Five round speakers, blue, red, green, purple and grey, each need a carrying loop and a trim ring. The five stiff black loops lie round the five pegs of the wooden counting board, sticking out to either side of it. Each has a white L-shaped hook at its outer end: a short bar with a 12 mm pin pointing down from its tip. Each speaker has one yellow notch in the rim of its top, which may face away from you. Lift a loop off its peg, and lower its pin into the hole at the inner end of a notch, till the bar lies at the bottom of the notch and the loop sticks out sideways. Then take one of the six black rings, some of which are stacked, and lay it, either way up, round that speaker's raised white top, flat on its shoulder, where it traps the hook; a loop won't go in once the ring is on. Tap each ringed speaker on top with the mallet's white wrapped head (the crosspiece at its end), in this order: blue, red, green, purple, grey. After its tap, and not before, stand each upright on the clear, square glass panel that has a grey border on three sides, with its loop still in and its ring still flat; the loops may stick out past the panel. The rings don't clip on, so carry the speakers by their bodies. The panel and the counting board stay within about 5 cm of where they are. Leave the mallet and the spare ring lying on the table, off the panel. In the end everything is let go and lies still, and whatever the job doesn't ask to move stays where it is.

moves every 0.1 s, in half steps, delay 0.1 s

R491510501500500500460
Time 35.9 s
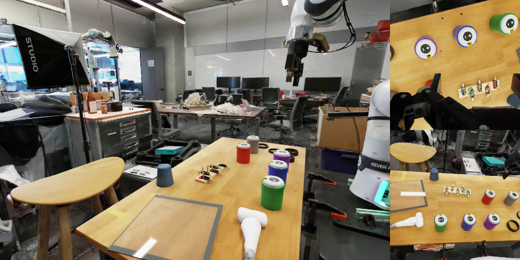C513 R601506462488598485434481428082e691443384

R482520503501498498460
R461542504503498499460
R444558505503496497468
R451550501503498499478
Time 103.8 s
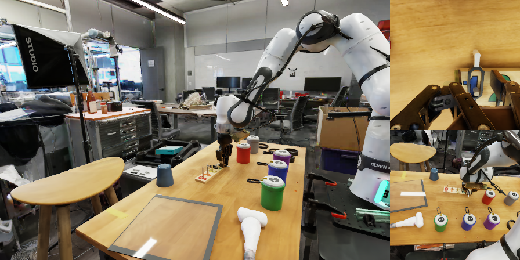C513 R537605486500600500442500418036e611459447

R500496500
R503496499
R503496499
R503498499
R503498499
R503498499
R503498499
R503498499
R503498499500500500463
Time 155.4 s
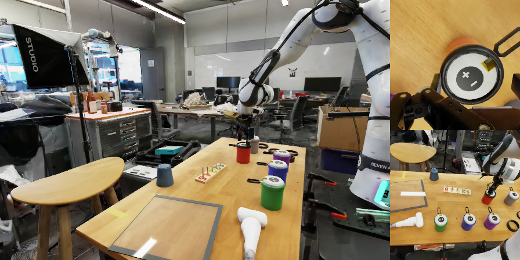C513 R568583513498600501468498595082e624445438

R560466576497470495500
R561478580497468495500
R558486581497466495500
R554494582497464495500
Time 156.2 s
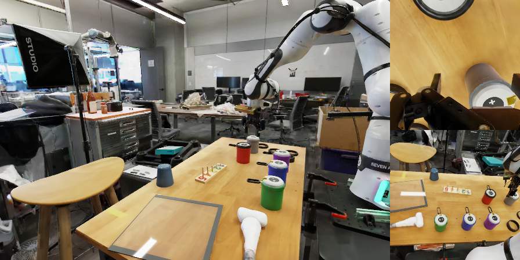C513 R584579534498600502442498581082e628447445

R540500578497468497500
R533500563497476497500
R534500565495474496500
R535500568495472496500
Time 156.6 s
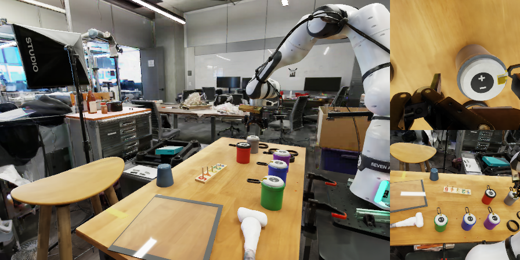C513 R591579543499600502431497572082e629450450

R538500577495468496500
R531500562495476496500
R534510565495474496500
R535518568495472496500
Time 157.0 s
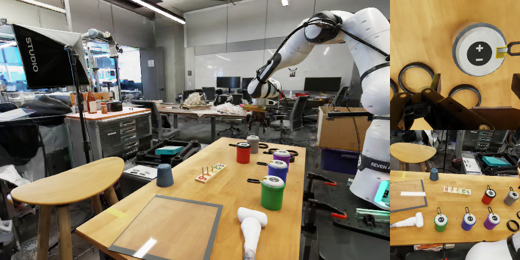C513 R598580554499600502420498560082e631454456

R538526577495468496500
R529522562495476496500
R529534562497474497500
R527544561497472497500
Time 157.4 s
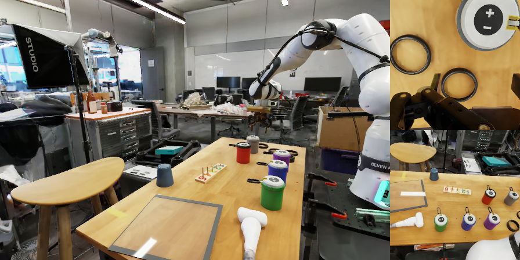C513 R603584563498600502413498549082e632460462

R531554567497468497500
R525544554497476497500
R527548559497474495500
R529550562497472495500
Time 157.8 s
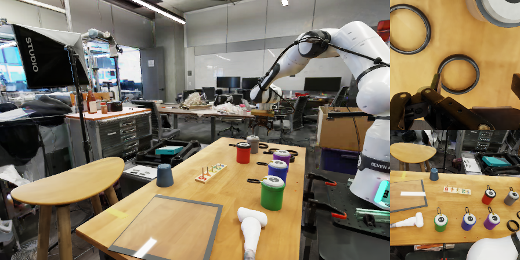C513 R608591570498600502407497537082e634467469

R530548564497470495500
R533554563495470494500
R531552556495472494500
R526548550496474492500
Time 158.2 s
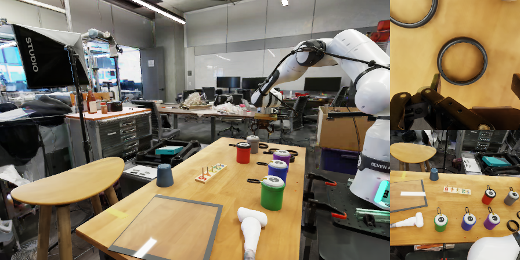C513 R613598577497600501403497524082e636474474

R519544540498480493500
R511538531498484493500
R508532521498486493500
R507526519498488493500
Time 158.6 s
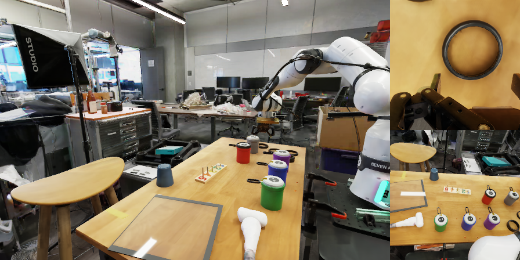C513 R614604581497600501401497517082e637481478

R506522514498492493500
R507520513498494493500
R507516511498496493500
R507516511498496493500
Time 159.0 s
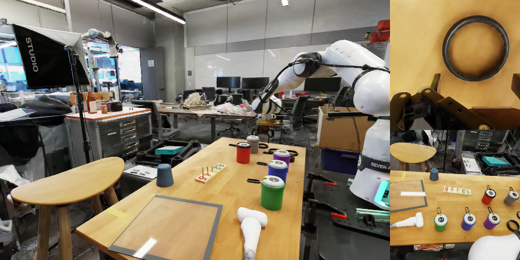C513 R614607582497600501401497515082e637483479

R506516508498496493500
R506512508498496493500
R506508508498496493500
R506504508498498493500
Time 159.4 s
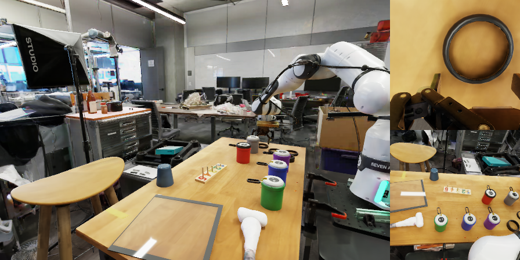C513 R615609582497600501401497515082e637485479

R506502506498498493500
R505502506498498493500
R505502504498498493500
R503502503498498493500
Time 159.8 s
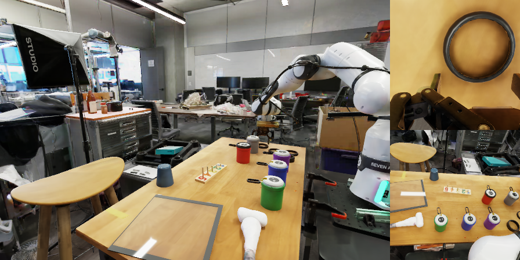C513 R615609583498600500401498513082e637486480

hold
hold
hold
hold
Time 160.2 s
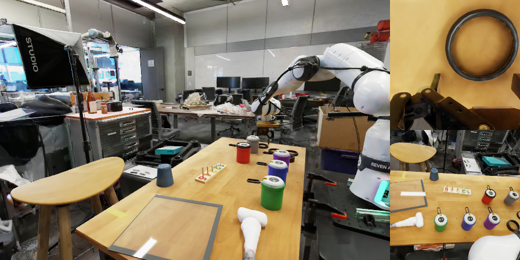C513 R615609583500600500401500513082e637487480

hold
hold
hold
hold
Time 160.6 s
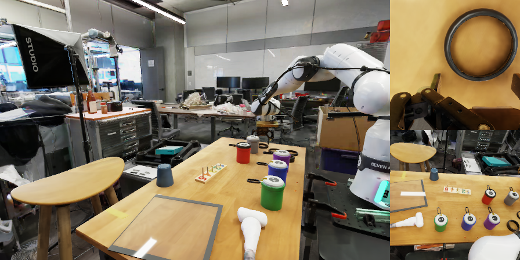C513 R615609583500600500401500513082e637487480

hold
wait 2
R508500496500508500500
R510502495500516500500
R508502488500522500500
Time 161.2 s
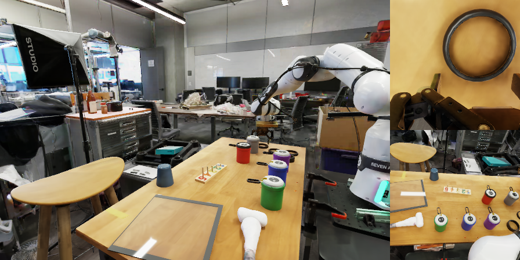C513 R615609583500600500401500516082e637487480

R504502482500524500500
R498502474500518500500
R494502471501510503500
R493498468501506503500
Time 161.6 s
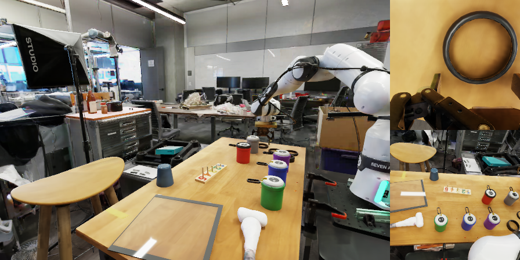C513 R615610582501600499403502525082e636487480

R496494467
R496490465
R496490465
R496490465
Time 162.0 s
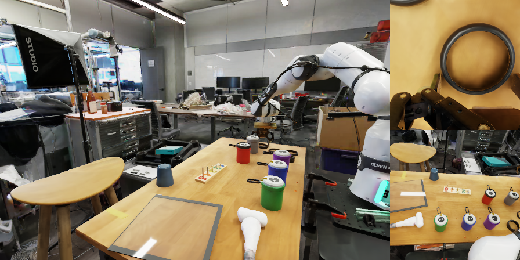C513 R614611579501600499403502526082e635485479

R496490465
R497490470
R497490470
R496490467
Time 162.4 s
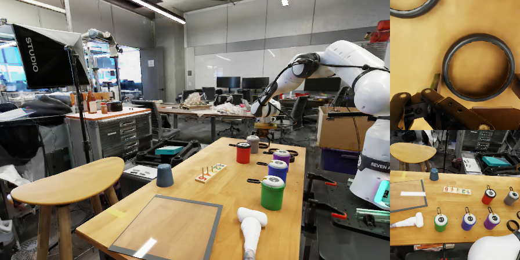C513 R614611576502600499403502526082e635483478

R496490473
R499490477
R500490481
R500490485
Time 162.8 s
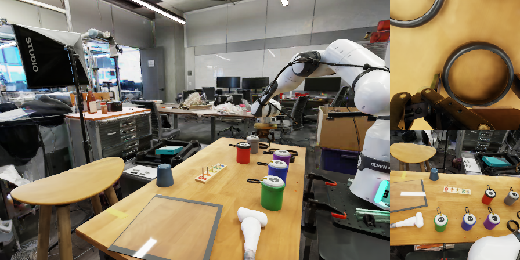C513 R614611575502600499403502526082e635481477

R500490487
R500490487
R500492485
R502496486
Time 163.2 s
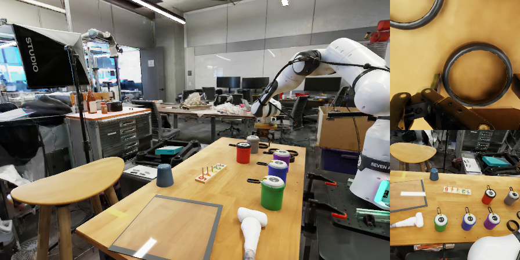C513 R613610574500600500404500527082e635480477

R501498490
R501502496
hold
R500504500
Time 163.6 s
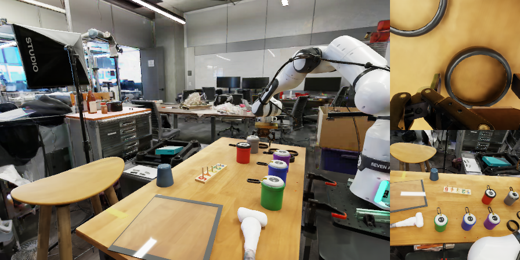C513 R614609573500600500404500528082e635478476

R499504502
R499504502
R499504502
R499504502
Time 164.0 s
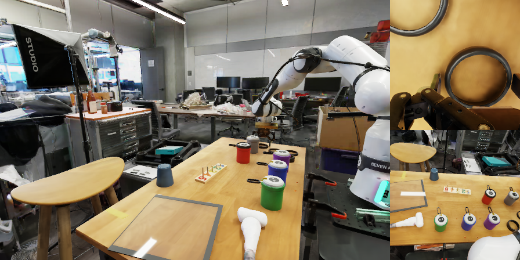C513 R614609573500600500404500527082e635478476

R499504502
R499504502
R499504502
R499504502500500500460
R499504502500500500460
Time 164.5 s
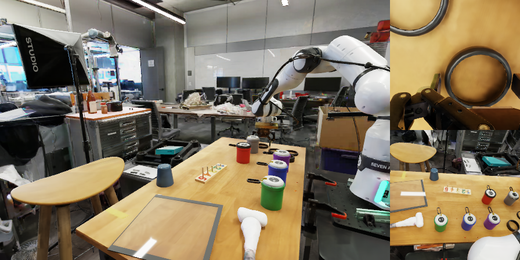C513 R613609573500600500404500527079e635478476

R502506501500500500460
R504506501500500500460
R504506501500500500460
R504506501
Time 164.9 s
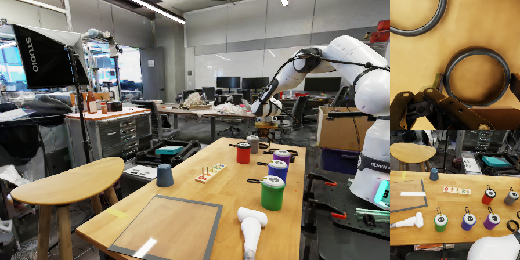C513 R613609573500600500403500526079e635477475

R504506501
R504506501
R504506501
R504494501
R502482501
R499454496500496500490
R496426492500494500490
R485386481500486500490
R473352466498480499490
R460328447498476499490
R466362447498482499490
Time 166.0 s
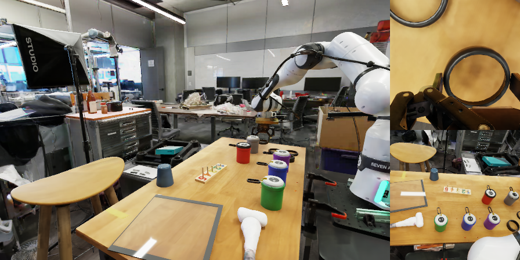C513 R611596573499600501402499519079e635472472

R462364435499480497490
R457398423499480497490
R446420414499480497490
R440438410499482497490
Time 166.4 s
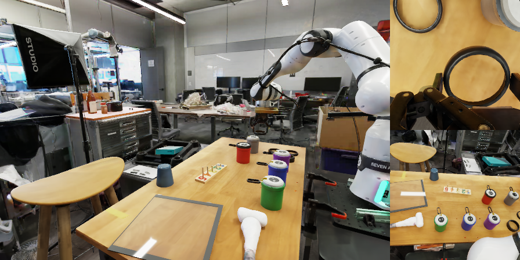C513 R605583567498600501401498510079e635462465

R439454407499482497490
R444462413499482496490
R454466427501484496490
R462474440503488497490
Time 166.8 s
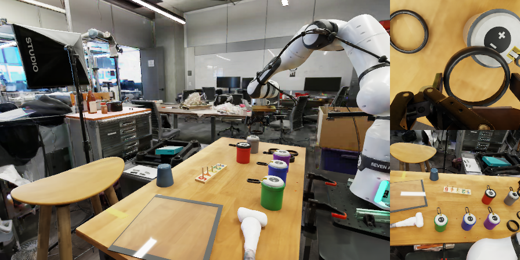C513 R595581556499600498400499502079e633457460

R469480452504490499490
R475484461506492500490
R481482469506494500490
R484482476504494499490
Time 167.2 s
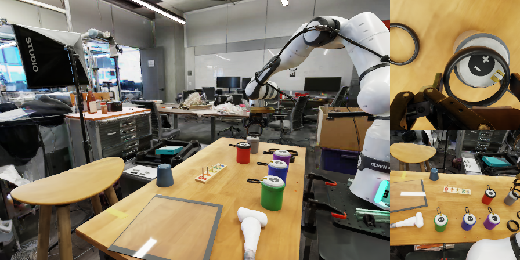C513 R592583550499600498400499498079e632456458

R487482481504496499490
R488484486506496500490
R489484488507496498490
R489488488507498498490
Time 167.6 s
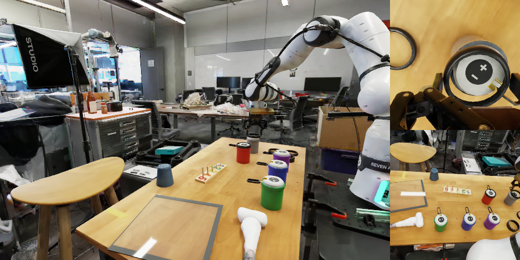C513 R591584549499600498400499497079e632456458

R489494488
R490494486
R490494486
R490494486
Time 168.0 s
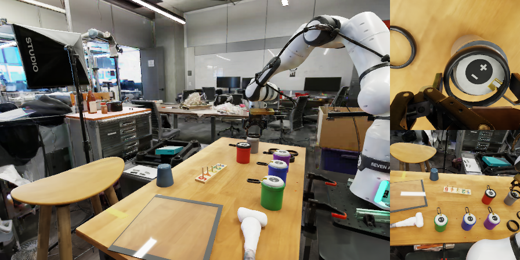C513 R591584549499600499400499497079e632455458

R490494486
R490494486
R490494486
R490494486
R490494486
R490494486
R490494486
R490494486
R490494486
R490494486
R489494488
R488494490
R488494490
R488494490
R488494490
R488494490
R488494490
R488494490
R488494490
R489494488
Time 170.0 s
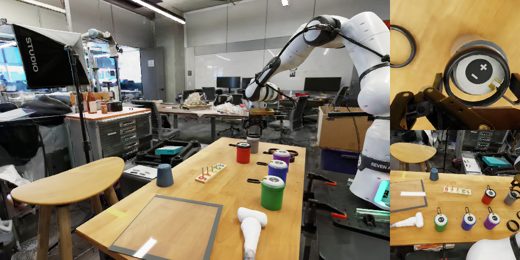C513 R590584549500600500400500496079e631455458

R491494489
R493494489
R495494490
R498494493
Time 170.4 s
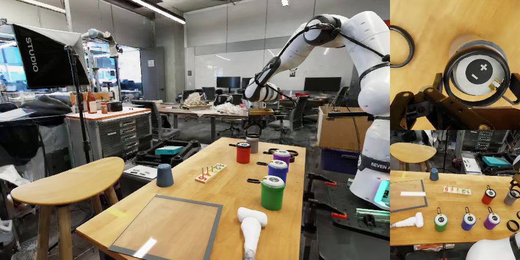C513 R589584548500600501400500496079e631455457

R501494496
R503494499
R503492505
R504490508
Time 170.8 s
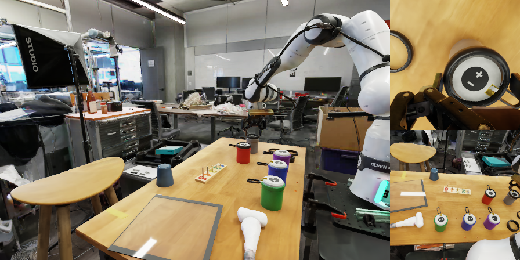C513 R589585547500600500400500496079e631454457

R504490508
R504490508
R504492508
R505496506
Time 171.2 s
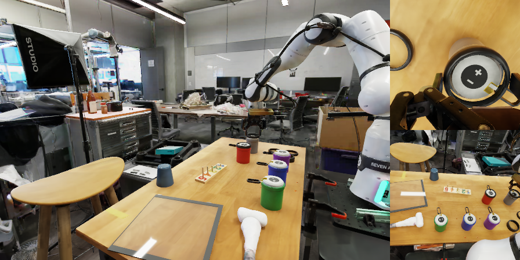C513 R589583548500600501400500497079e631454456

R503500503
hold
hold
hold
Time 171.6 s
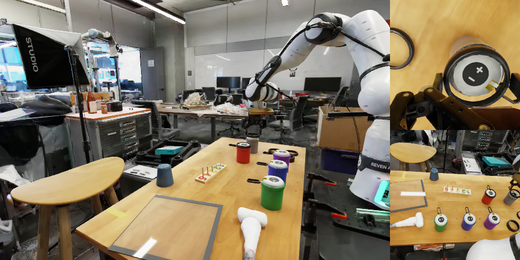C513 R589583548500600501400500497079e632454456

hold
R500504500
R499506502
R499510502
R499512502
R499516502
R499520502
R499522502
R499522504
R498518506
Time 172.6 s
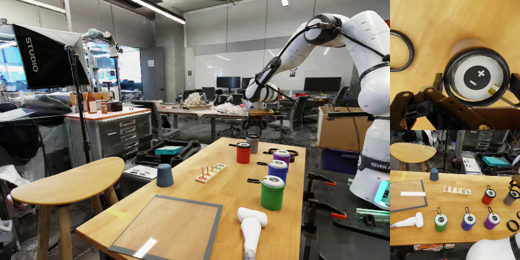C513 R590584547500600500400500497079e631455457

R498518506
R498518506
R498518506
R498518506
R498518506
R498516506
R499516504
R499516504
R499516504
R499516504
R499516504
R499516504
R499512504
R499506504
R499502504
R499496504
R499492504
R499488504
R499488504
R499488504
R499488504
R499488504
R499488504
R499488502
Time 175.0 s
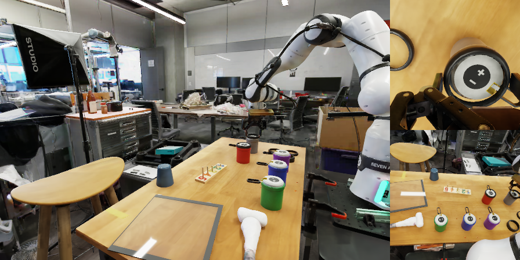C513 R589584548500600501400500497079e631455457

R500490500
R501494496
R502494494
R502496494
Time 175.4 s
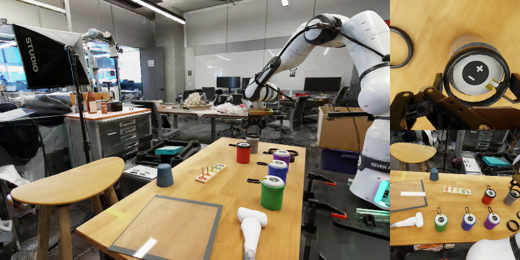C513 R589584548500600501400500497079e631455457

R501496496
R501496496
R501496498
hold
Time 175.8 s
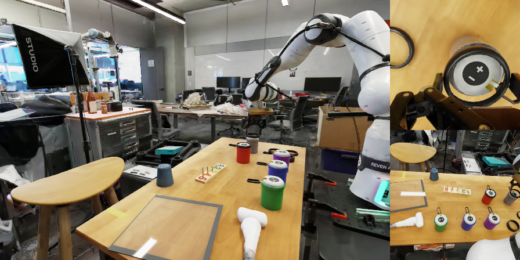C513 R589583548500600501400500496079e631454457

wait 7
R497504497
R494504498
R494504498
R494504498
R494504498
R494504498
R496504499
R498504499
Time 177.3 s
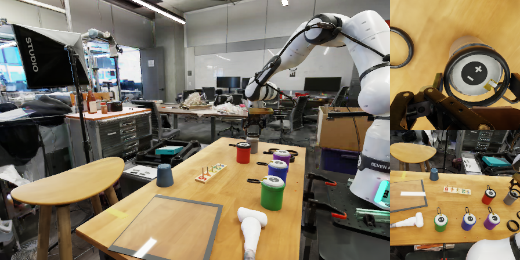C513 R589583548500600501400500496078e631454456

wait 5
R499504502
R499506502
R499508502
R497510503
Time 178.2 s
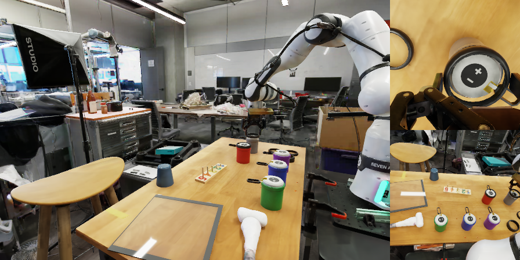C513 R589584547501600500400501496078e631455457

R497512503
R496514505
R496514507
R496516507
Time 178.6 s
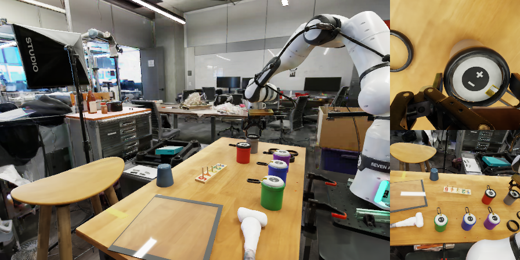C513 R589585547501600500400501496078e631455457

R496514507
R496514505
R496512505
R496512505
